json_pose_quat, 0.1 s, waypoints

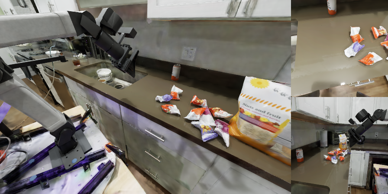R 334 -11 215, 72 -4 -69, -4 -100 1, 73. Camera 49 -423 418, 58 59 -57, 72 -69 1
{"arm": {"position": [0.334, -0.011, 0.215], "rotation": [0.014, 0.919, -0.017, 0.394], "gripper": 0.073}}

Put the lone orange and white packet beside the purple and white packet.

{"arm": {"position": [0.369, -0.047, 0.179], "rotation": [0.058, 0.916, -0.143, 0.370]}}
